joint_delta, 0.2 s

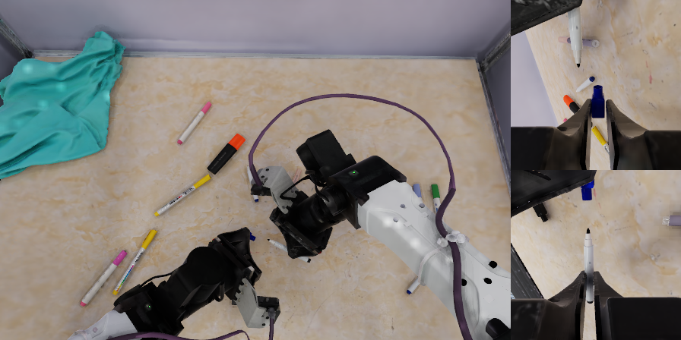R joints 28 107 79 -55 -32 -29, 266 -80 81, -18 53 -83, 81 -40 -43, 8. L joints -49 92 36 21 2 76, 286 8 65, 49 -65 -58, -56 28 -78, 13. Camera 163 -17 747, 36 1 -93, 1 -100 -1

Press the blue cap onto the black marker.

R500500500500500500492 L500494510515515504487
